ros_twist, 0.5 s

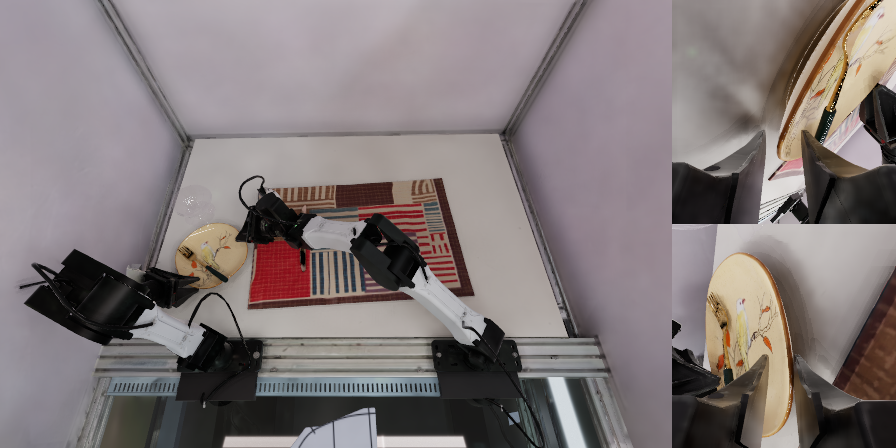R 320 293 37, 32 82 -48, 30 -57 -77, 17. L 180 416 27, 60 -34 -72, 69 -24 68, 25. Camera -124 2 860, 51 3 -86, 0 -100 -3

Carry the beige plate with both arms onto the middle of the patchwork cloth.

right_twist: {linear: {x: 0.001, y: 0.000, z: -0.001}, angular: {x: 0.00, y: -0.01, z: 0.00}}
right_gripper: {position: 0.000}
left_twist: {linear: {x: 0.000, y: 0.000, z: -0.001}, angular: {x: 0.00, y: 0.00, z: 0.00}}
left_gripper: {position: 0.000}
